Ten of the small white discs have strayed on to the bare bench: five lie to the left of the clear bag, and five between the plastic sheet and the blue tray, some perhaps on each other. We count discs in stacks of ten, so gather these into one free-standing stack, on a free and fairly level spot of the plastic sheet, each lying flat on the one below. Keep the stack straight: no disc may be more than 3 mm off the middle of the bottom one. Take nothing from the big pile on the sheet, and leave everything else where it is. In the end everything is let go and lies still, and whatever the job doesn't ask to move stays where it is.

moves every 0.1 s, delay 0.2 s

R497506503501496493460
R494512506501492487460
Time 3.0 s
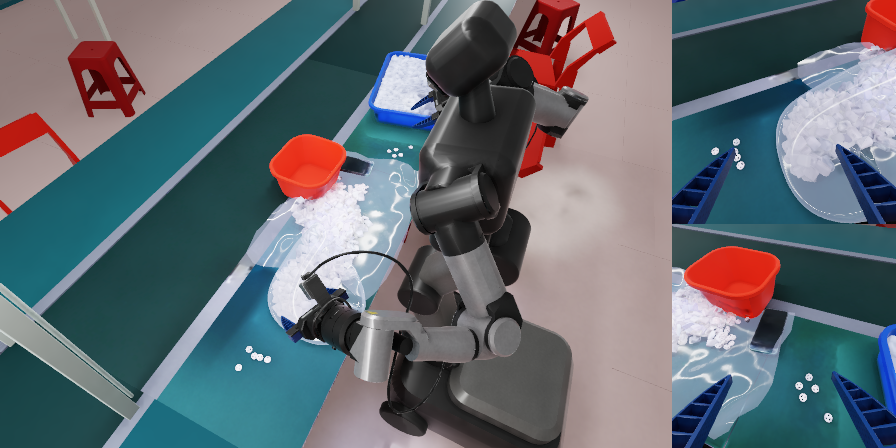C550 R565722559420559503505502600102e661675506 L476724373444557559572499569102e576700346

R487524510502485478460
R485536513502481470460
R483546514505478467470
R484552514507479468487
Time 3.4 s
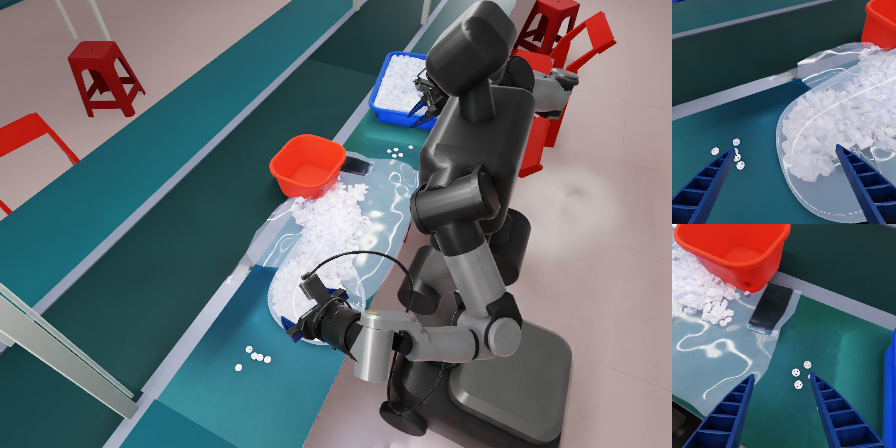C550 R562730562437577494491500600049e655668523 L476724373444557559572499569102e576700346

R490533508504487481500
R492534507505490486500
R496529505504494490500
R492538505504491487500
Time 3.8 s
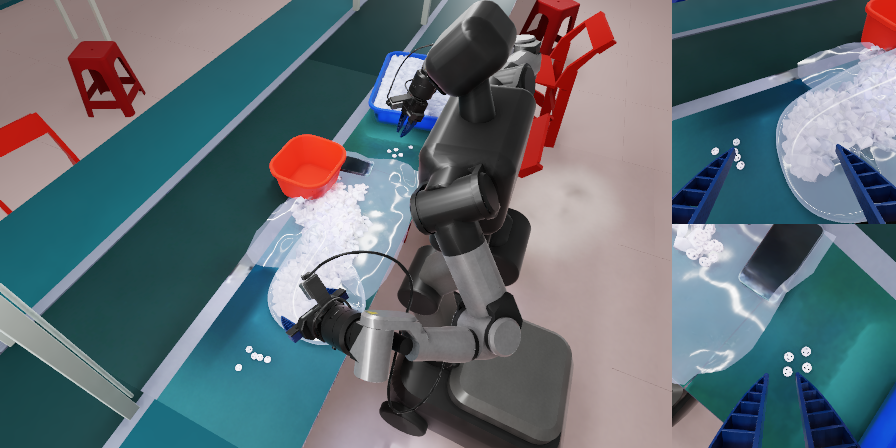C550 R557745566468594489469500595028e636659547 L476724373444557559572499569102e576700346

R494542506504493489500
R490537498501495495500
R496519499
R499506499
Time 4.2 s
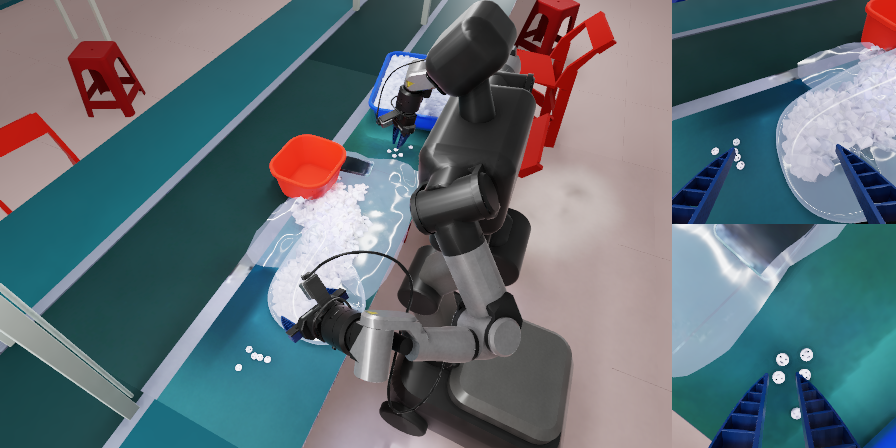C550 R555763569487599494458500591028e621667552 L476724373444557559572499569102e576700346

hold
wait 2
R500511500
R500521500
R500521498
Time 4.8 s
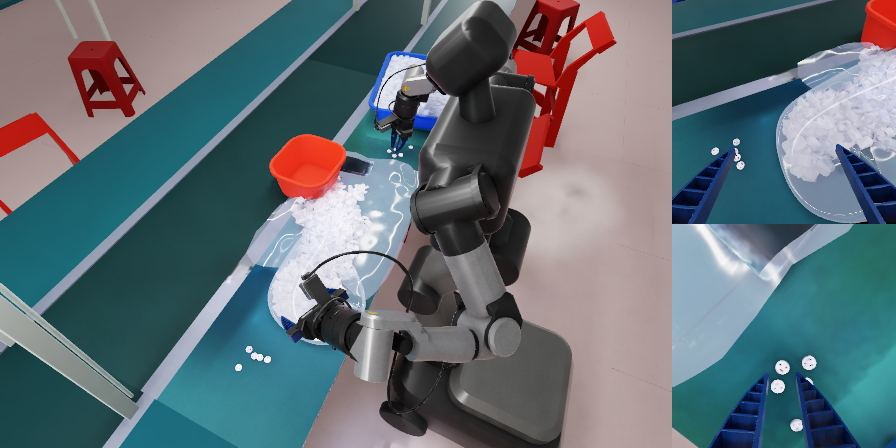C550 R555767569488599494457500590028e619671551 L476724373444557559572499569102e576700346

R499515499
R499509500
R499506500
R499503500
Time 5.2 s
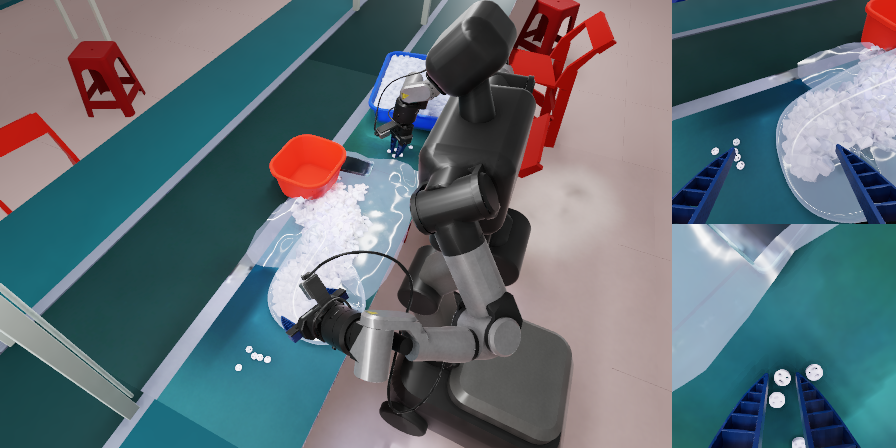C550 R555774569488599494457501590028e618675550 L476724373444557559572499569102e576700346

hold
hold
hold
R499500500500500500484 L495502499498499498460
R499500500500499500484 L490504498496498497460
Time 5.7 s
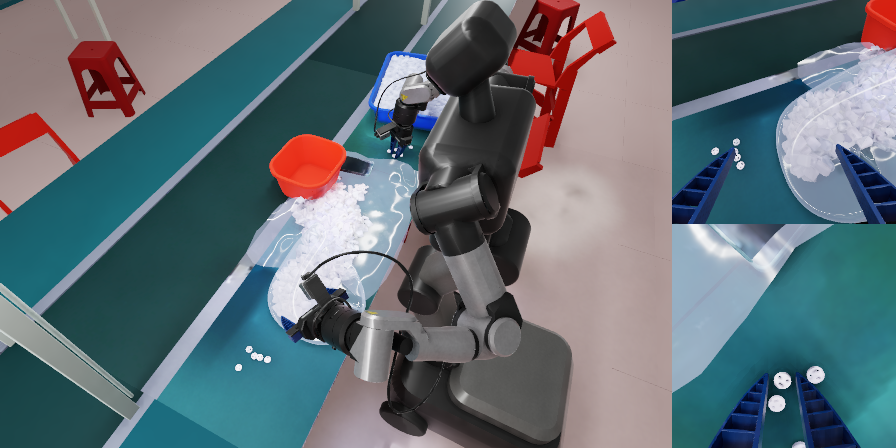C550 R555775569488599493457501591028e617676550 L476724373444557559572499569102e576700345

R500500500500499500492 L481508498492497494460e483483476
R501500499500499500500 L475511497490496491460e473477469
R500487498 L472517496488497489470
R499473497500501500500 L467520495487495487486
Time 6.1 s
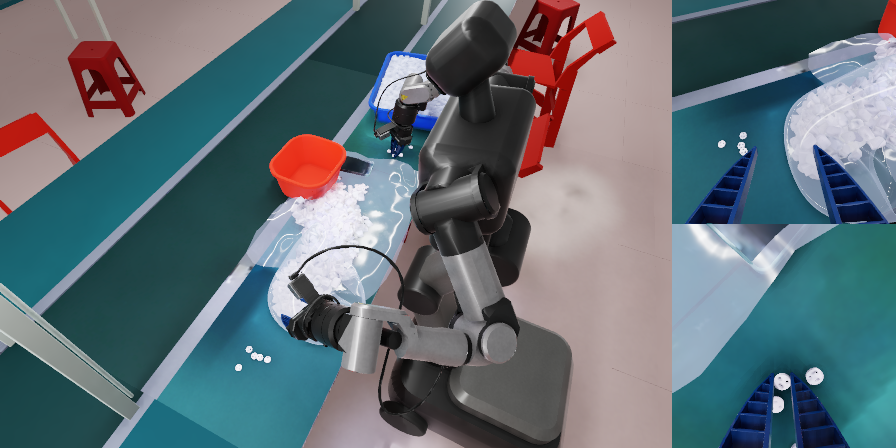C550 R555775569488599494457500590016e617676550 L471726371444563554569499573056e573697341

R493456485501498501506 L466522496487495486500e441476479
R488448471500494501500 L467523497488496486500e439471484
R482456454500489501500 L469527495488495486500
R479468445501488501500 L470527496488495486500
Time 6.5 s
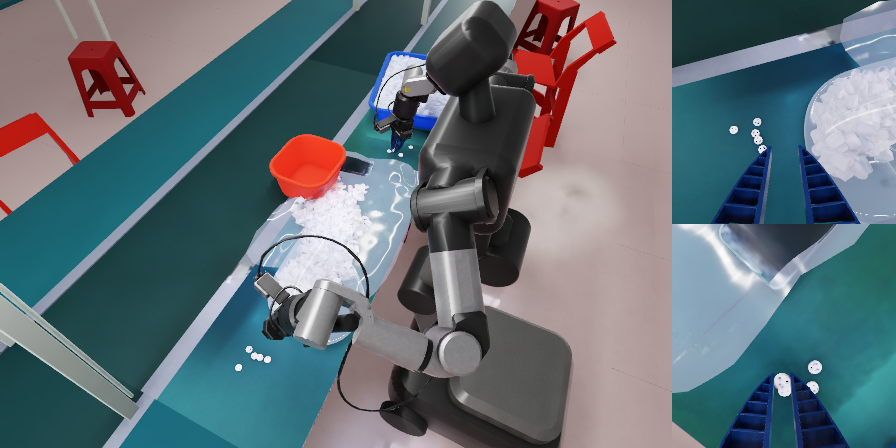C550 R553762564487599493456501590016e619670551 L457735369457583535562499579026e550688331

R477479435500486501500e484494507 L472529498490495486500e440481511
R477485433499484501500e475500507 L472530498491495487500e443483518
R481491433500483501500 L476532496491496488500
R481494431500484501500 L478533499492496489500
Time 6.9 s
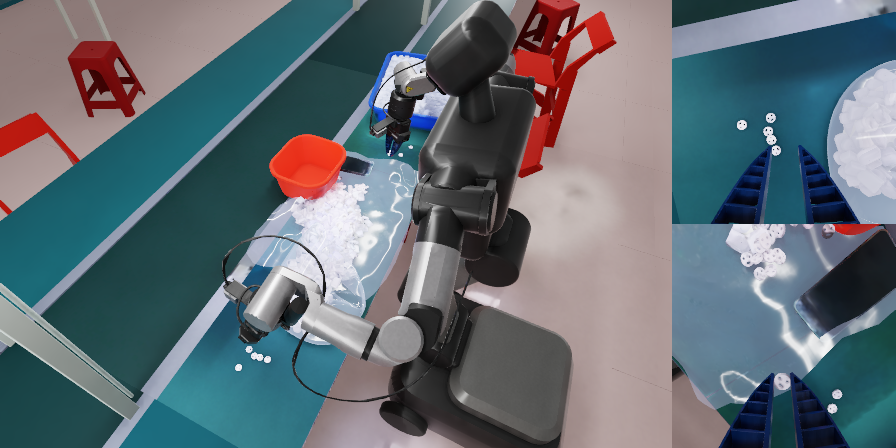C550 R545750541488599491443501582016e615667553 L445748366473595518555499584026e526681333

R484499427500484500500 L484531502495497492500
R485501427500484500500e448524492 L489529503497498495500e477503524
R488505426499485500500e442511492 L494522501498499497500e486500514
R490507430501486500500 L497516499
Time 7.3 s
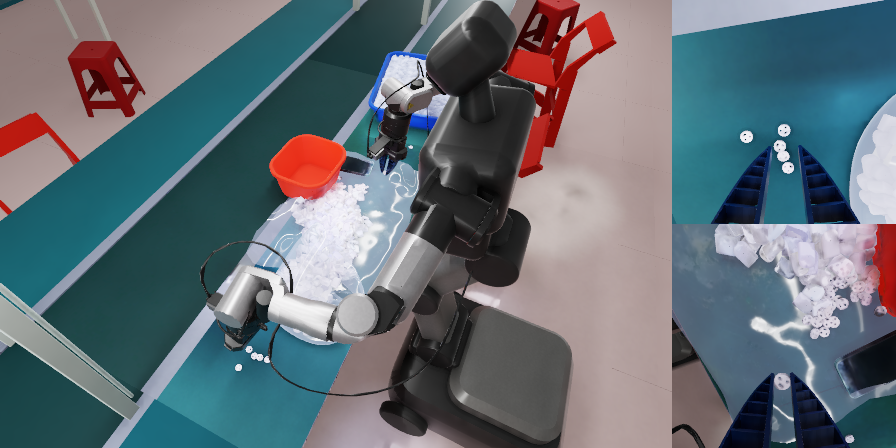C550 R539749513490599489427500568016e600676552 L438761365486599508550500586026e510682344

R492512430501488500500 L499508501
R493516431501490500500 L501503500
R495525437501492500500
R495532441500493500500
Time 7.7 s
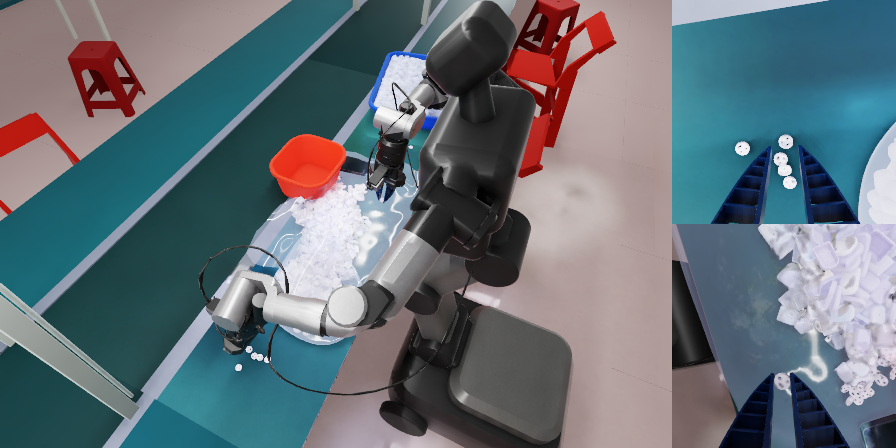C550 R536753484492599488418500557016e577682544 L437767365488599507550500587026e507682348

R498534460500496499500e474513470 Le498493498
R499531477e482503482 Le497492497
R498518495
R500505499
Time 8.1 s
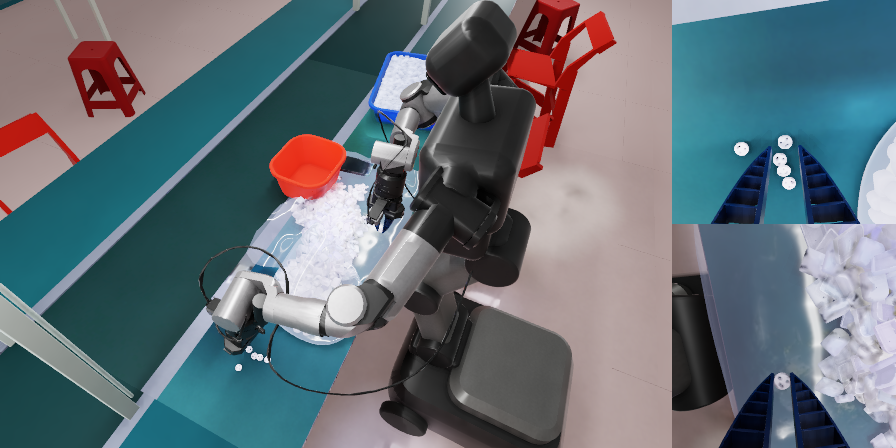C550 R534766463493599487414500551016e563689531 L437767365488599507550500587026e507681347

hold
hold
hold
hold
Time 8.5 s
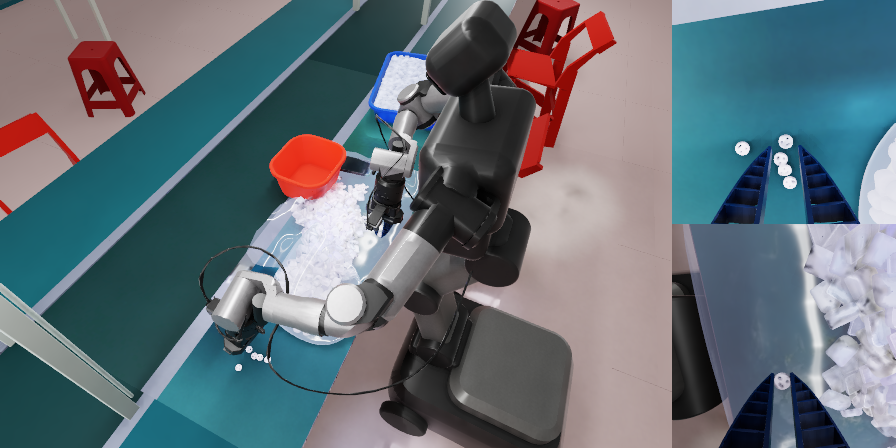C550 R534769463493599488414500550016e561689529 L437767365488599507550500587026e506681347

hold
hold
R497507495 L500508500
R494513491 L501517500
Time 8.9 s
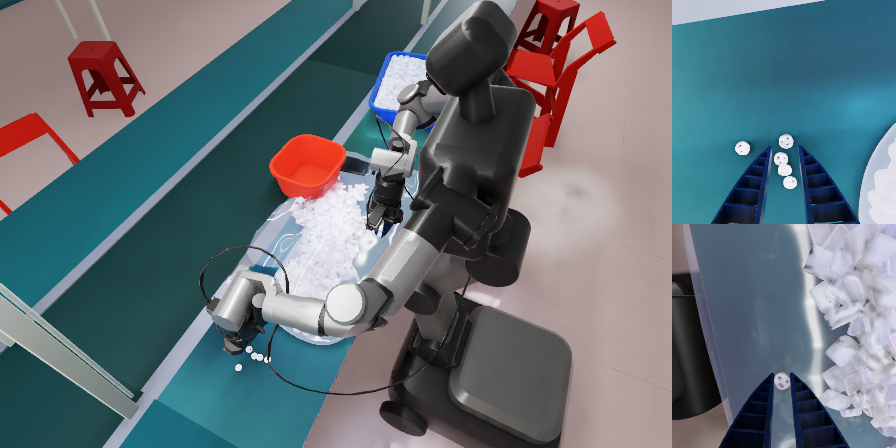C550 R534769463493599488414500550016e560689529 L437767365488599507550500587026e506681347

R497513492e488495493 L503519500
R499511496e487489497 L502515500
R498506501 L500508499
R500504501 L501505499
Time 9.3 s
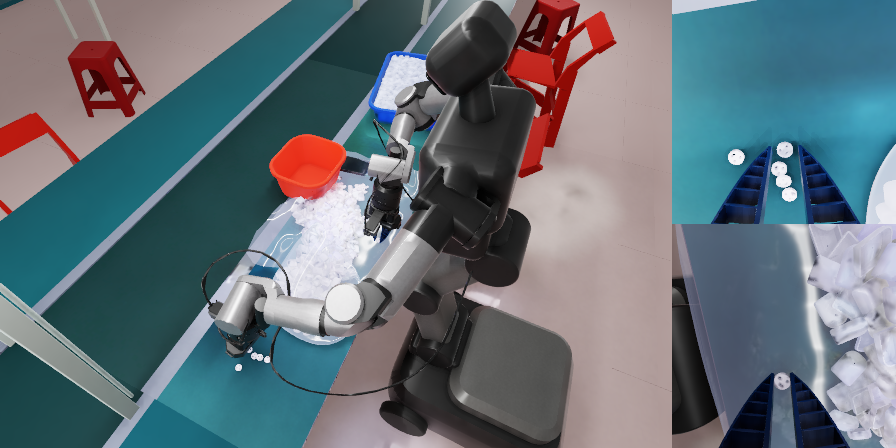C550 R532773460493599487414501551016e558689527 L437772365488599507550500587026e506683349

R501502500 L500502499
R501502500e494494500
R501502501e494494500
R500502501
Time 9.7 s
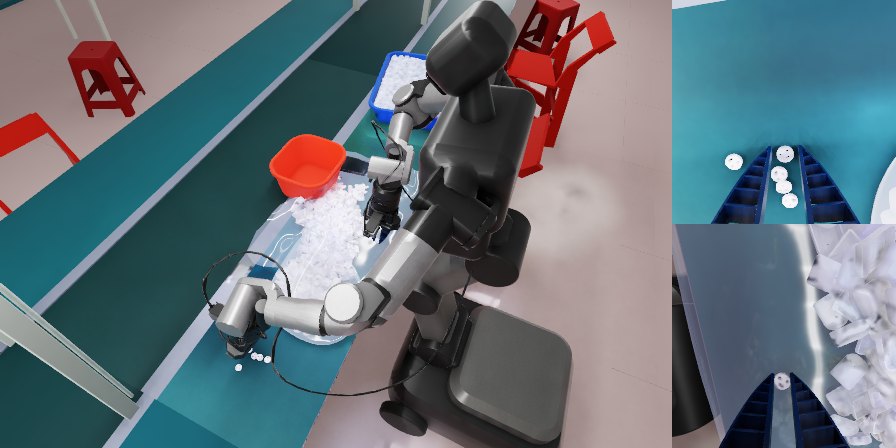C550 R532773460493599488413500550016e557687526 L437774365488599507550500587026e506683350

R501502501
R501502501
R501502501
R501502501
R501501501500500500514 L501501500500500500485
R501500501500500500511 L500500500500501500485
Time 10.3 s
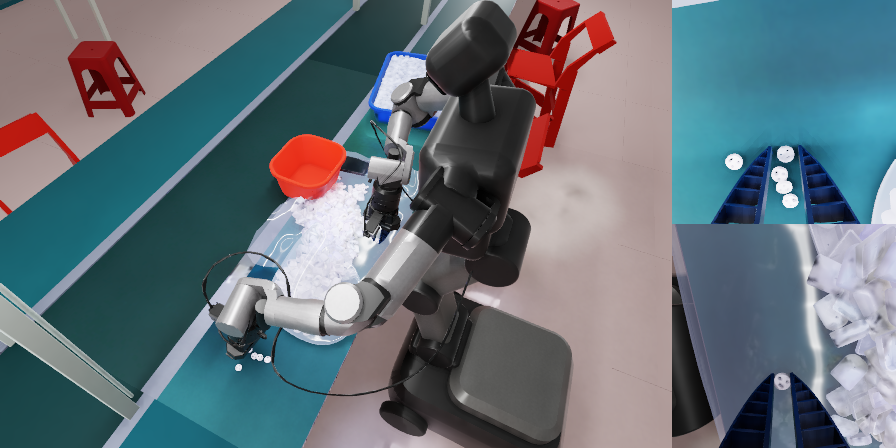C550 R532773460493599488413500550016e555686526 L437774365488599507550500587026e506684350

R502500500500500499506 L500500500500502500491
Re490488500
R500492503e489482503 L502486503
R500485508 L503472505500499500500
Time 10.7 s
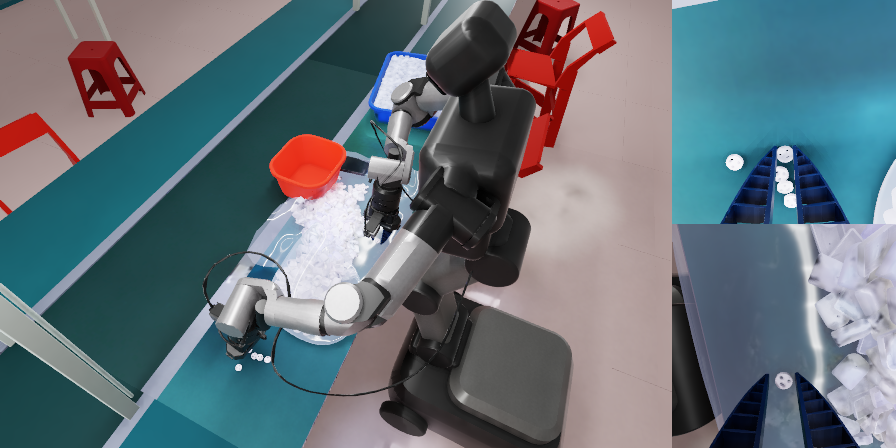C550 R532773459494599487414501550026e555685527 L437774365488599507551500586015e506683349

R502476518 L507452513500504500506
R503469527500501501500 L514441522500508500500
R502470537501503501500e512465532 L519440531500512501500
R503473543501504500500e518462534 L524444536500515501500e500461485
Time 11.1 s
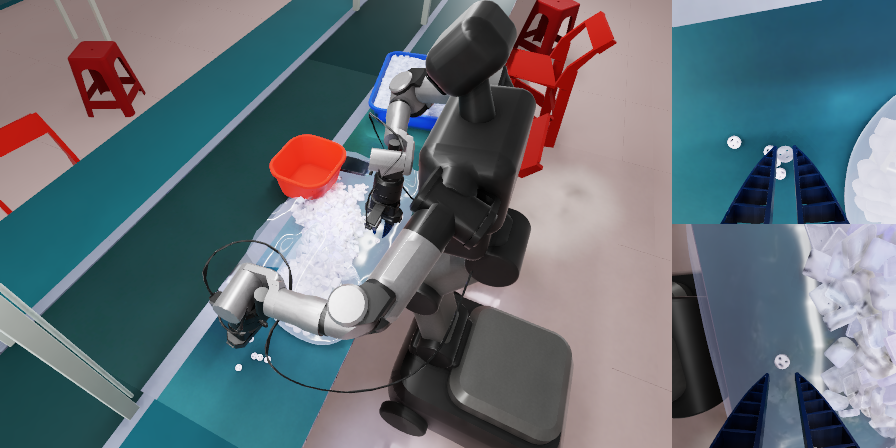C550 R533766464494599487414501550026e554677532 L440760370489599507553499585015e507677344

R502477549500504501500 L527449543500517501500e496461491
R503480550500505501500 L529453544499517501500
R505484551500506501500 L532457549499518500500
R505486550500507501500 L531459550500519501500
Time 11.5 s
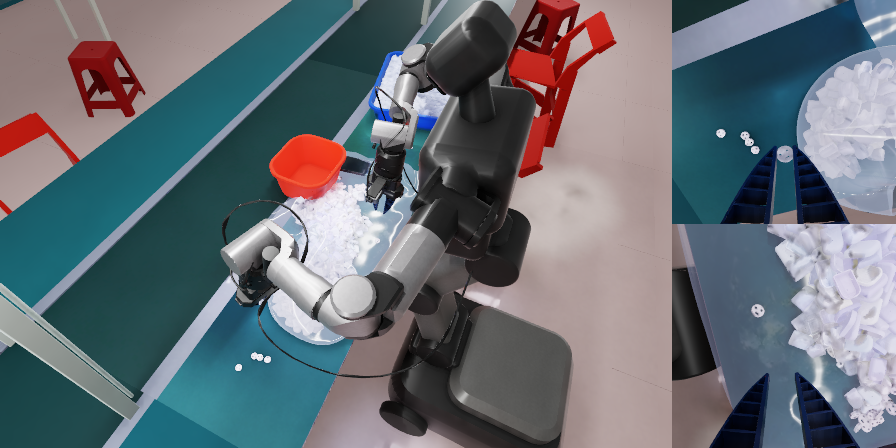C550 R535756481493599488416501554026e563663545 L450738386490599510568500573015e507664339

R508489552500508500500 L532462554501520501500e483479515
R508491552500508500500 L534465555500520500500e479470520
R509494553500510500500e547483511 L535469554499521501500
R510496553500511501500e545485507 L537472554500522502500
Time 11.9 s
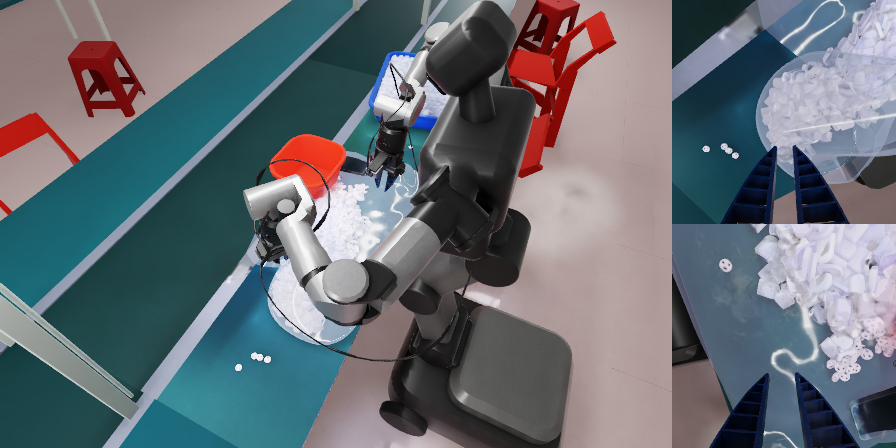C550 R537750501491599487421501561026e580652555 L464722407494599512585499553015e501657344

R513499553500511500500 L543481555500523501500
R515500553501511500500 L546488553500523501500
R516501553501512500500 L553501548500524501500
R519503552500511499500 L556511543500524501500
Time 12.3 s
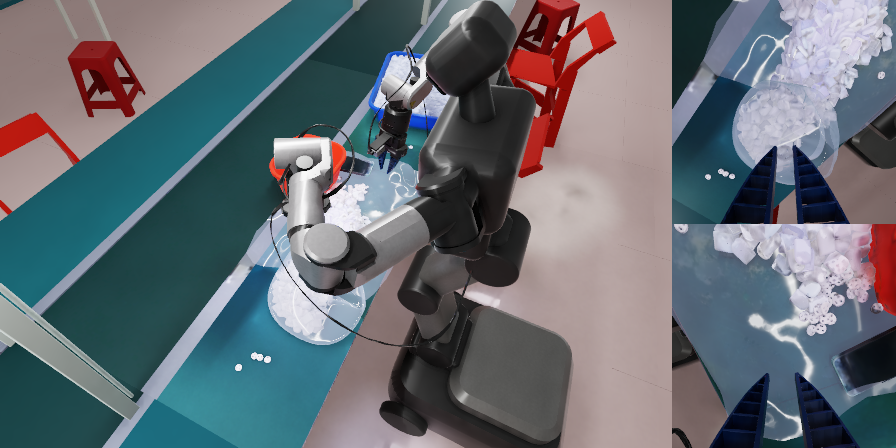C550 R541748522489599488430501571026e596645558 L480713430497599514597500526015e492650357

R521506552501511499500 L558524534499523500500e487509544
R522508551501511499500 L557531528500521500500e491511543
R524511549501511499500 L554541520500519500500
R525512549501511499500 L551548517499517500500
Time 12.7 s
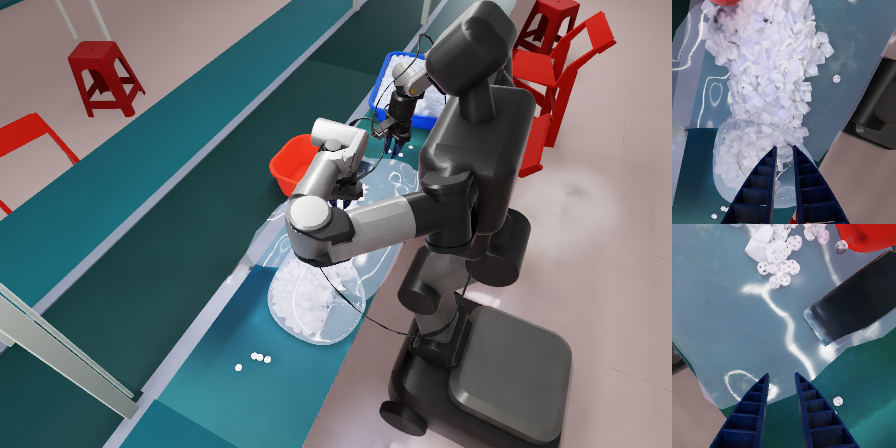C550 R547750542487599490441501580026e607639557 L503719447501599514600500494015e485653375

R527518545501509498500 L546557512499514499500
R526522545501509498500 L541561510499512499500e506532532
R523530534501507498500e503519502 L533565505498508499500e509531526
R519535527501506499500e500525502 L524567504499506500500
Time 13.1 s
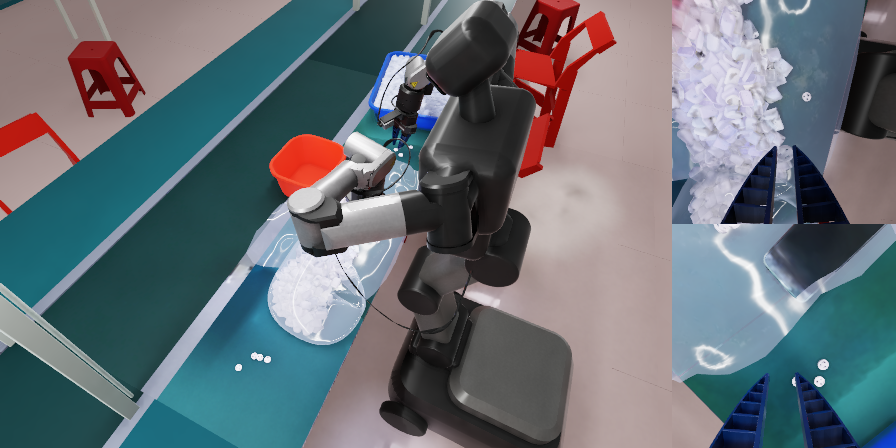C550 R556755561486599492452500587026e611639557 L522740455503599514596501473015e485665390

R512532512499504499500 L516555501499504499500
R507524506 L511541499
R502513500 L503521500
R503505500 L502507499e500499504
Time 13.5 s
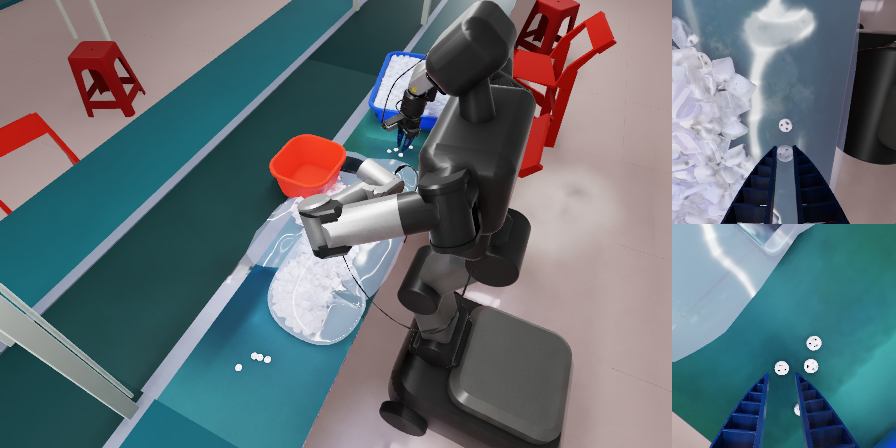C550 R561767570487599494457500591026e610646557 L531763457505599513594500466015e489677397

Le499495504
hold
hold
hold
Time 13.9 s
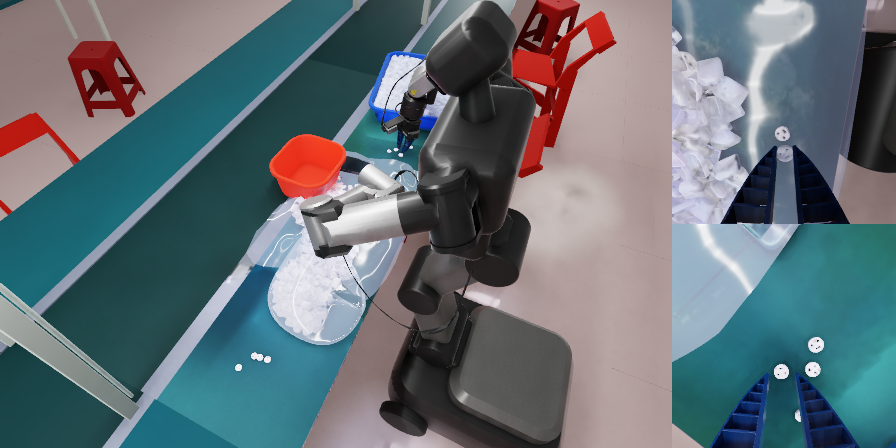C550 R561769571487599494458500591026e609648557 L532767457505599513594500466015e490679399

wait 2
R500507499 L501506505
R500514500 L501512510
R501514499 L501512507
R501510500 L501509503
R500506500 L501506500
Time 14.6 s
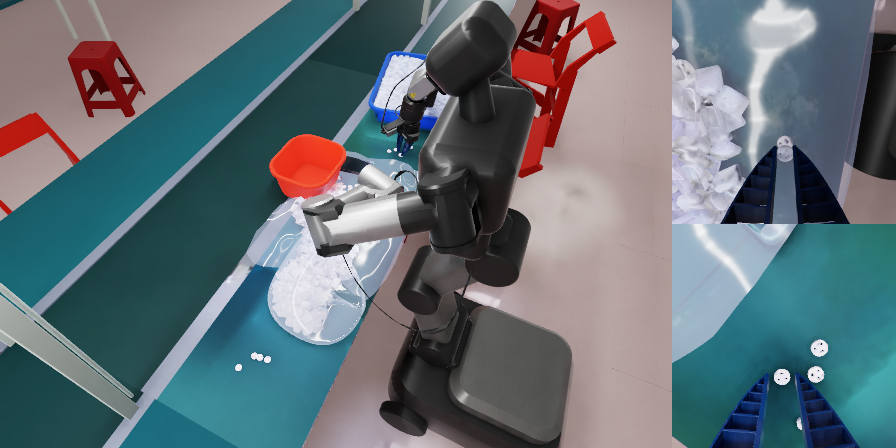C550 R561772570487599493458501591026e609650557 L532770460505599513594500466015e491680401

R500503501 L501504500e499495505
Le498494505
hold
hold
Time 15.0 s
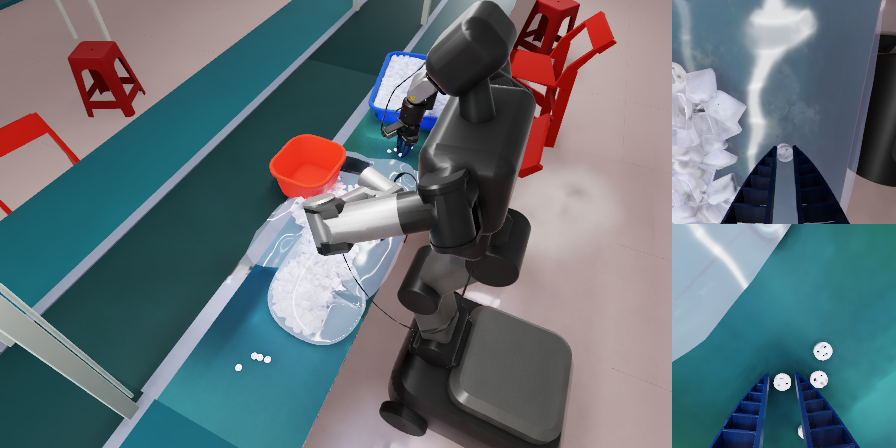C550 R562775570488599494458501591026e608652557 L532772460505599513594499466015e492681402

hold
R500500500500499500485 L500500500500500501514
R500500500500499500485 L500500500500500501511
R500500500500499500492 L500500499500500500506
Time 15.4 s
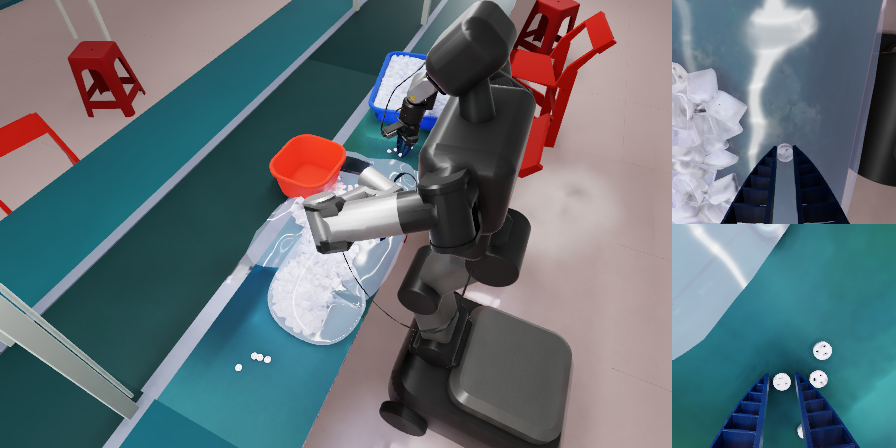C550 R562775570488599494457501590023e608652557 L532772460505599513594500466017e491680402

hold
R500492499 L498485499
R500484499500501500500 L496471498
R495470495501500501506 L488450498501498501500
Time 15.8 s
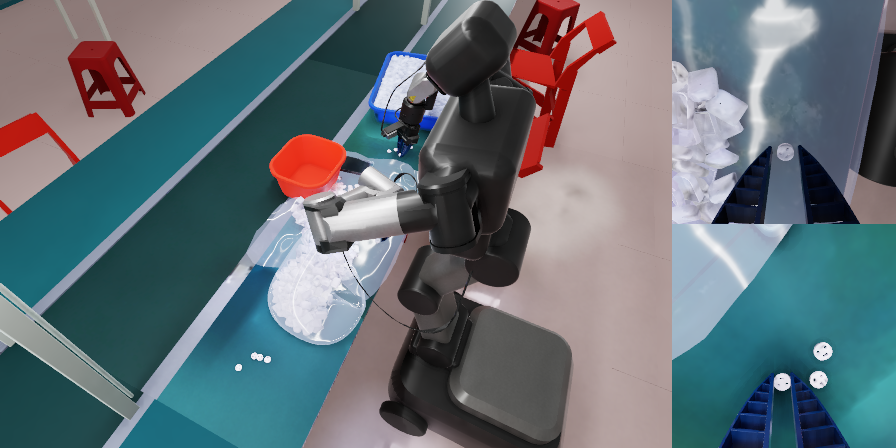C550 R562774570488599493457501590016e608651557 L532771460505599513594500466026e491679402

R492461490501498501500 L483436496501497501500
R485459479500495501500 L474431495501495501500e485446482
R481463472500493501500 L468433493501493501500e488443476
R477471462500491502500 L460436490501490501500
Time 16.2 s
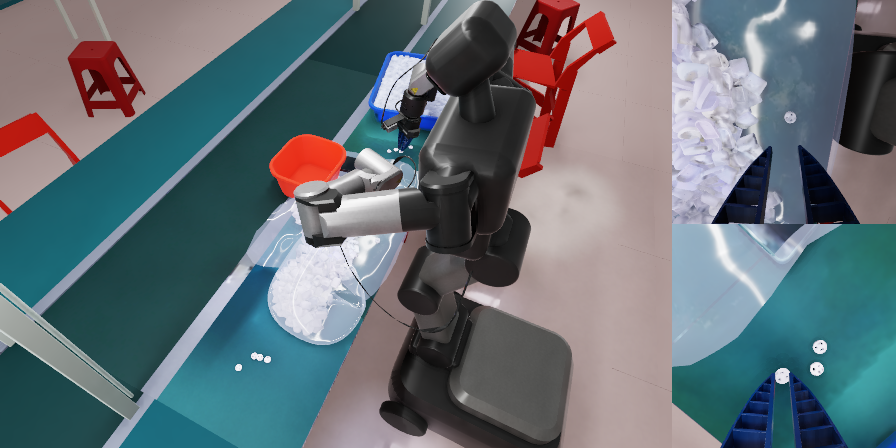C550 R560763567488599493457501590013e611644557 L528751457505599512595499469026e486666398

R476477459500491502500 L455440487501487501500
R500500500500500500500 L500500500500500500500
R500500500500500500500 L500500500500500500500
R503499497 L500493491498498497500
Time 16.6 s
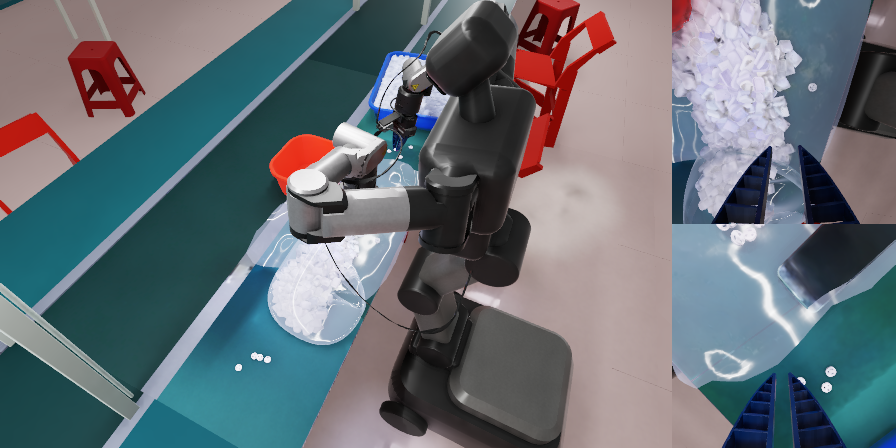C550 R553753554487599492449500586012e611639557 L514729453503599513598500480026e484648386

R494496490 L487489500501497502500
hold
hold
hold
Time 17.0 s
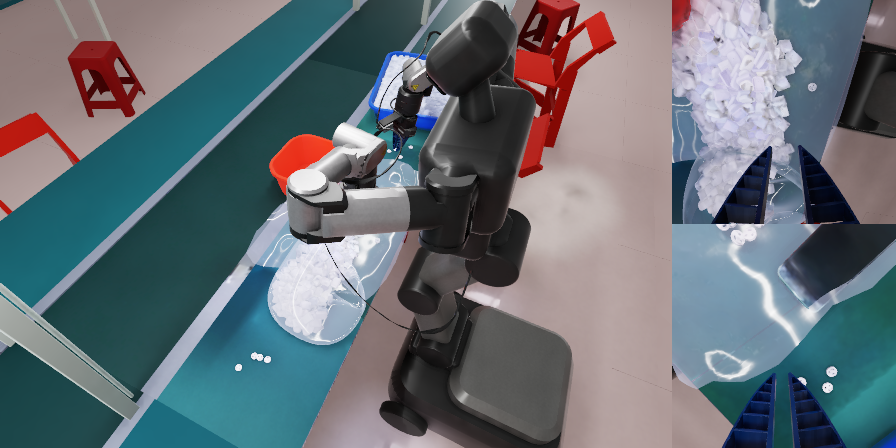C550 R553753554487599492449500586012e611639557 L515728452504599512598498481026e484648386

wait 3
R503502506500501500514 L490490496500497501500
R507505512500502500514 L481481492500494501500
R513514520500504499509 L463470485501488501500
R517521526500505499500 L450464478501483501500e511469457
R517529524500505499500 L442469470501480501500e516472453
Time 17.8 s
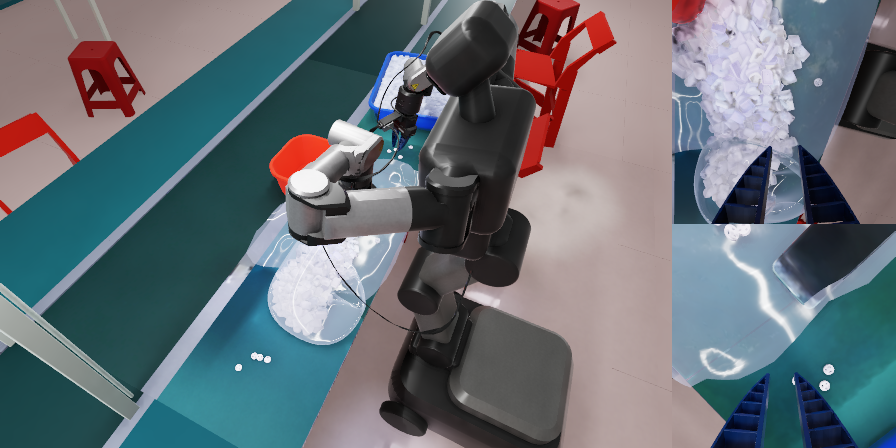C550 R554754557487599492450500587025e611639557 L509723449503599512599499487026e485644381

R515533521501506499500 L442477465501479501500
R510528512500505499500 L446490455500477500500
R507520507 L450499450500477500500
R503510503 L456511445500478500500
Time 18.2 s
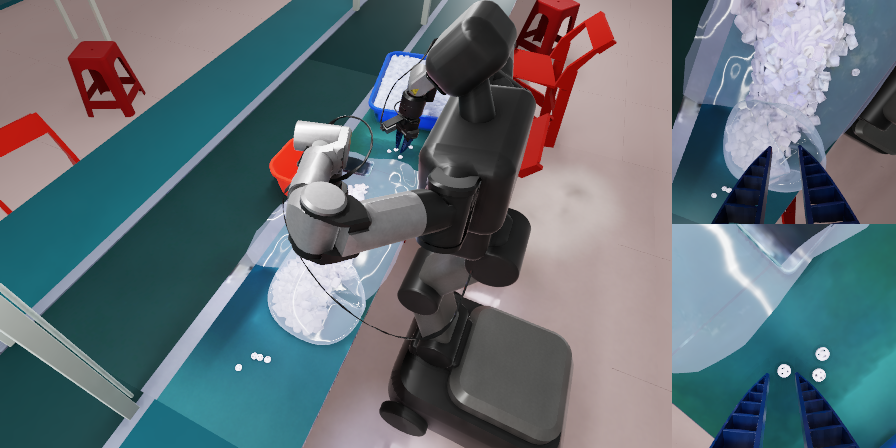C550 R560765566487599494456500590026e610644557 L487712436498599513599500515026e491636363

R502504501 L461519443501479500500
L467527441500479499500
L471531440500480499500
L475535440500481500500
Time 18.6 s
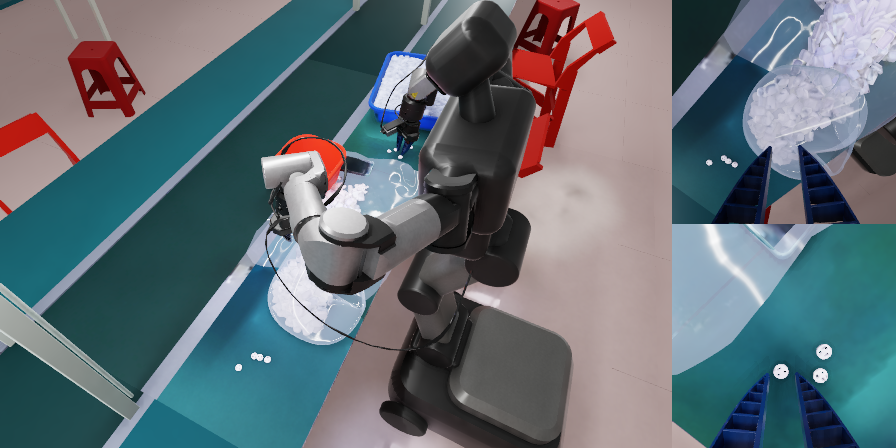C550 R561769567488599494457500590026e609647557 L469717414494599512590500544026e500635348

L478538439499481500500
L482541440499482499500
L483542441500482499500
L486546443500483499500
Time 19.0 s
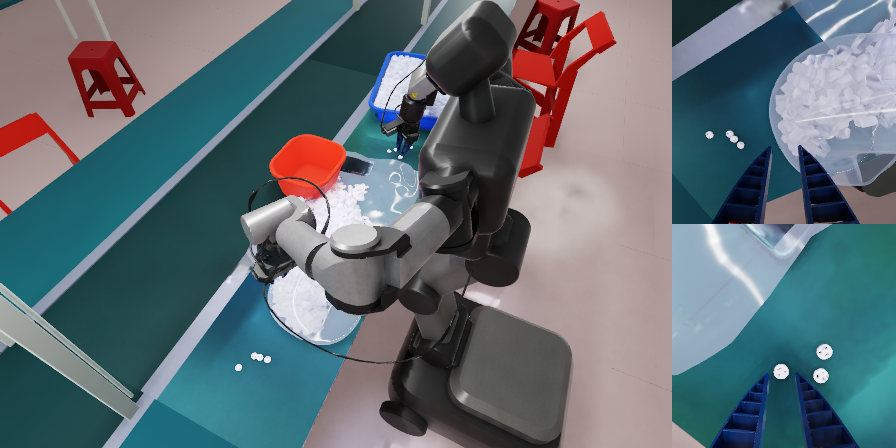C550 R561769567488599494457500590026e609647557 L459731390490599511575500566026e507636340

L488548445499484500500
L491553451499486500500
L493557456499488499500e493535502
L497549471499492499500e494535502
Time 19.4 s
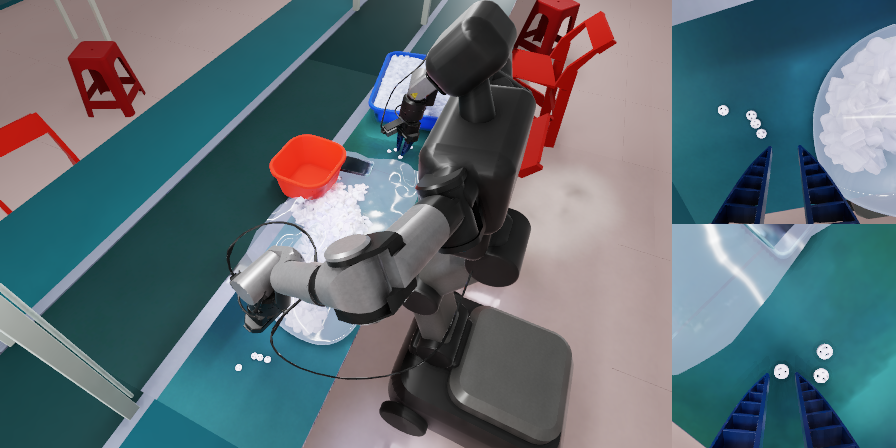C550 R561769567488599494457500590026e609647557 L452750368488599509558500581026e507641339

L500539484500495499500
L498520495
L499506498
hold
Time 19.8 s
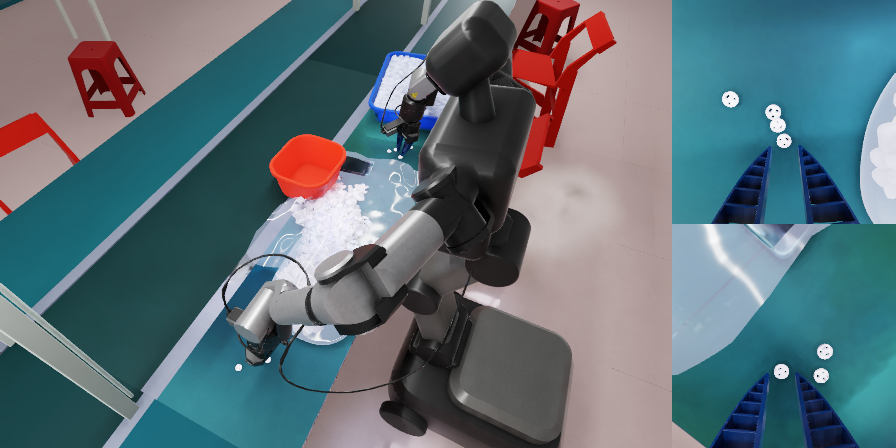C550 R561769567488599494457500590026e609648557 L451768358488599507550500587026e504652340

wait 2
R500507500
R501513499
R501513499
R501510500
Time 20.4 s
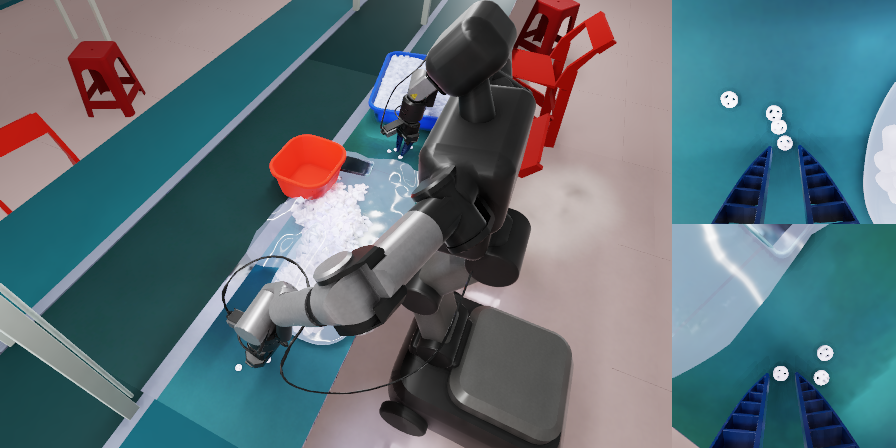C550 R561771567487599494457500590026e609649557 L451769358488599507550500587026e504653340

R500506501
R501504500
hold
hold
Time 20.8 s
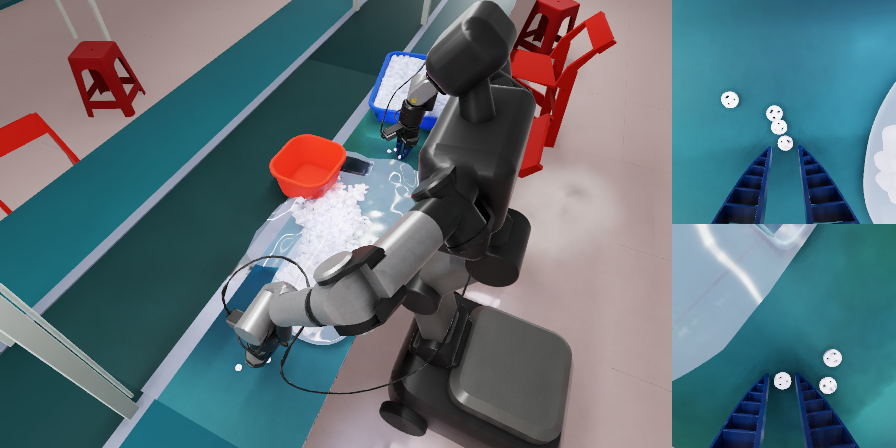C550 R561774567487599494457500590026e608651558 L451768358488599507550500587026e504653340

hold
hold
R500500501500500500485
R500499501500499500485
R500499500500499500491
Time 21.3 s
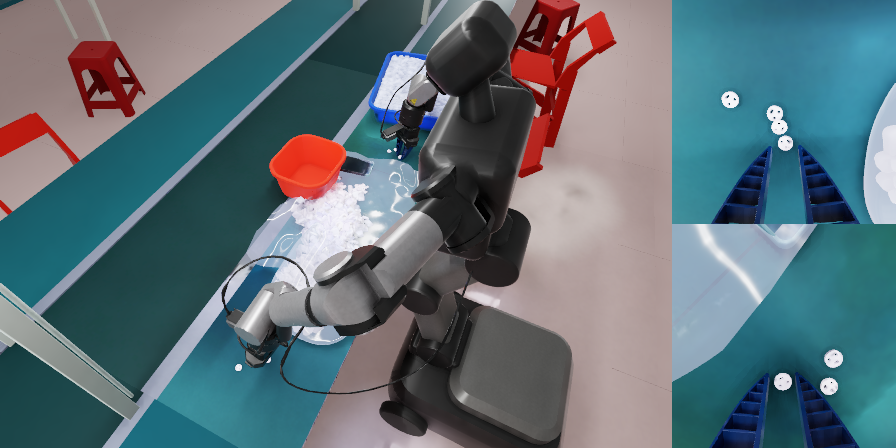C550 R561775567487599494457500590024e608652558 L451768358488599507550500587026e504653340

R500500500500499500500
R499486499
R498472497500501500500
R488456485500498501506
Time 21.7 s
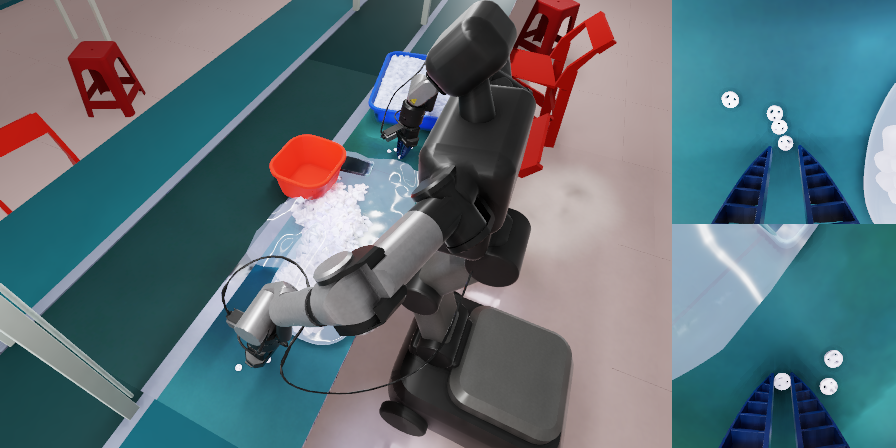C550 R561774567488599493456501590016e608650557 L451768358488599507550500587026e504653340

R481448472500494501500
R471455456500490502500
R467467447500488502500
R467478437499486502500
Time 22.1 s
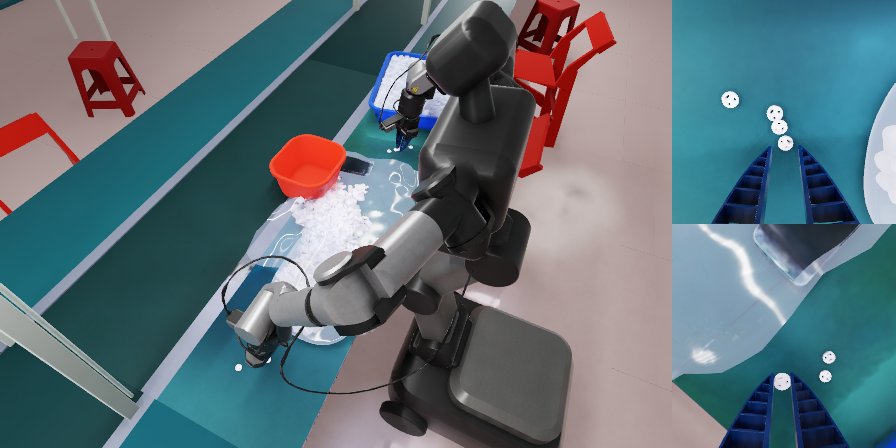C550 R557757559488599493453500589016e610641557 L451768358488599507550500587026e504653340

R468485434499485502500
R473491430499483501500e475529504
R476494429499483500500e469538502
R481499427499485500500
